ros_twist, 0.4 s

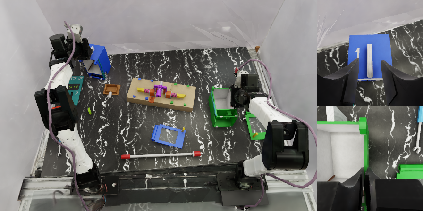R 347 -320 90, 62 0 -78, 0 -100 0, 4. L 601 370 207, 90 -26 -34, -28 -96 0, 36. Camera -184 18 967, 51 1 -86, -2 -100 -3

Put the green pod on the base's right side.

right_twist: {linear: {x: 0.000, y: -0.001, z: -0.001}, angular: {x: 0.00, y: -0.01, z: -0.01}}
right_gripper: {position: 0.032}
left_twist: {linear: {x: 0.000, y: 0.000, z: 0.000}, angular: {x: 0.00, y: 0.00, z: 0.00}}
left_gripper: {position: 0.036}
